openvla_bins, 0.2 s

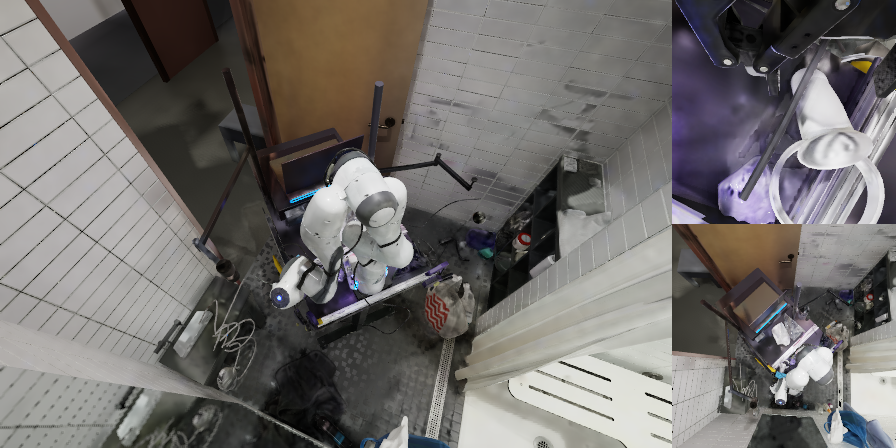R -113 248 1269, 19 5 98, -77 -61 18, 74. Camera 1276, 0 -54 -84

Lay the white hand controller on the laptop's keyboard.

131 128 142 130 130 127 213
